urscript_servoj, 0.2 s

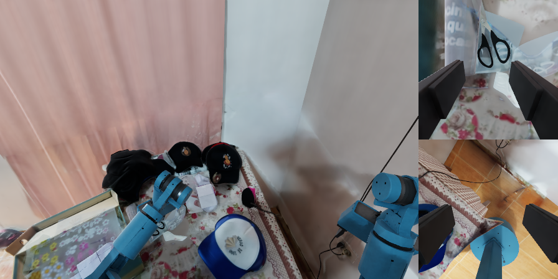R joints 135 -107 92 115 -27 -143 -152, 388 -421 219, 26 0 -97, -66 -73 -17, 72. L joints -115 -115 121 -75 27 108 -69, 549 223 102, 20 26 -94, 63 -77 -8, 45. Torso joints 274. Base. Camera 55 -1 804, 84 1 -54, 0 -100 -1
servoj([2.3556, -1.8714, 1.6013, 2.0150, -0.4732, -2.4981, -2.6543]) # right
rq_move(0) # right
servoj([-2.0127, -2.0106, 2.1134, -1.3143, 0.4745, 1.8909, -1.1958]) # left
rq_move(95) # left
set_torso([0.274])
set_base([0.000, 0.000, 0.0000])

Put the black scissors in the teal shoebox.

servoj([-2.0932, -1.9769, 2.0027, -1.2549, 0.3328, 1.8598, -1.3650]) # left
rq_move(98) # left
set_base([0.000, 0.000, 0.0002])
